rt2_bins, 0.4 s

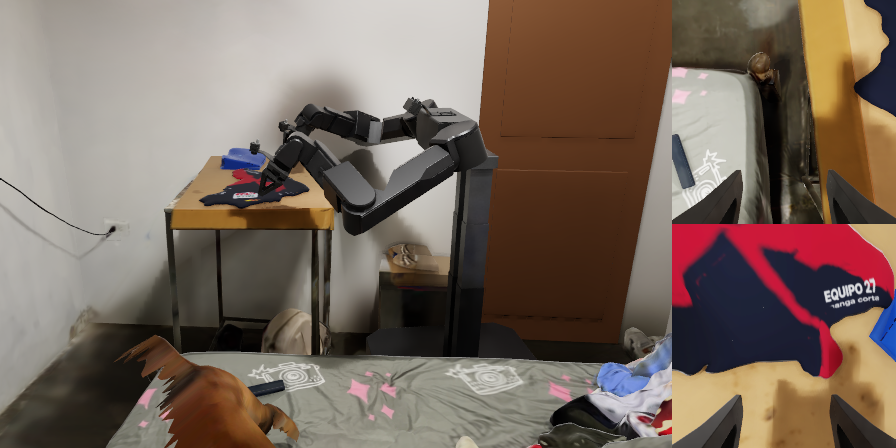R 472 -347 86, 55 -7 -83, 45 -82 36, 49. L 559 113 88, 59 -9 -81, -16 -99 -1, 50. Camera 530 1783 585, -10 -93 -34, -99 11 0

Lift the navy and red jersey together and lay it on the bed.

0 150 104 124 162 156 94 128 147 88 125 126 159 160 128
